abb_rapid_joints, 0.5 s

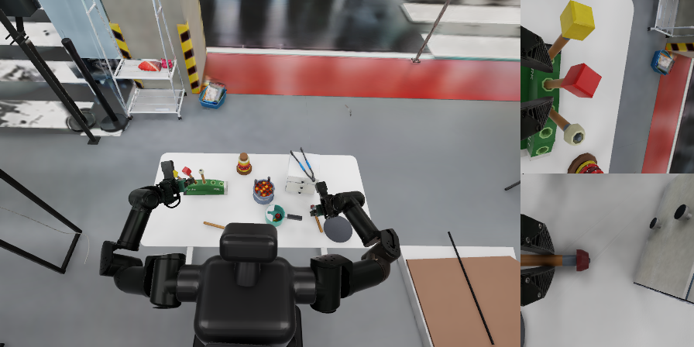R joints -38 -57 43 -91 -84 66 -23, 462 -338 16, 30 7 -95, 23 -97 0, 14. L joints -19 49 -7 -103 88 54 35, 568 327 158, 70 -12 -70, 4 -98 21, 31. Camera -169 -22 1339, 55 -1 -83, 1 -100 2
T_ROB_R: MoveAbsJ [-38.0,-56.9,42.9,-91.0,-84.4,65.7,-23.2], vmax, fine, tool0;
T_ROB_R: g_MoveTo 13.6;
T_ROB_L: MoveAbsJ [-19.5,48.5,-6.7,-102.6,88.1,54.3,35.0], vmax, fine, tool0;
T_ROB_L: g_MoveTo 31.2;

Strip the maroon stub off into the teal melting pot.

T_ROB_R: MoveAbsJ [-39.7,-58.9,39.9,-94.0,-91.8,70.0,-28.6], vmax, fine, tool0;
T_ROB_R: g_MoveTo 0.0;
T_ROB_L: MoveAbsJ [-9.2,49.2,-8.3,-115.6,76.5,45.9,30.9], vmax, fine, tool0;
T_ROB_L: g_MoveTo 32.6;
